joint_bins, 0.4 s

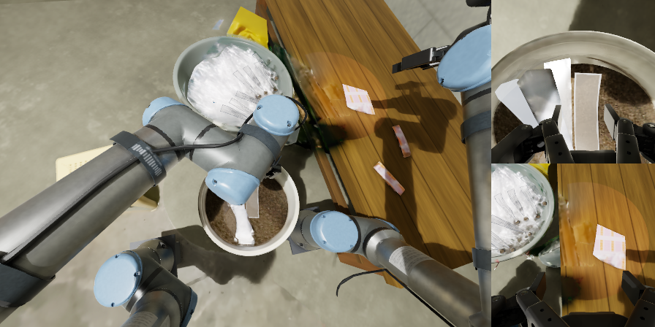R joints -108 -66 -106 -69 99 -18, 378 -524 641, 51 -1 -86, 1 -100 1, 88. L joints -134 -86 -111 -78 89 -30, 205 -91 415, -8 4 -100, -25 -97 -1, 52. Camera 71 1 972, 31 -13 -94, -18 -98 8

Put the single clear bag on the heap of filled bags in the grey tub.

128 128 128 128 128 128 255 123 124 112 148 127 124 152
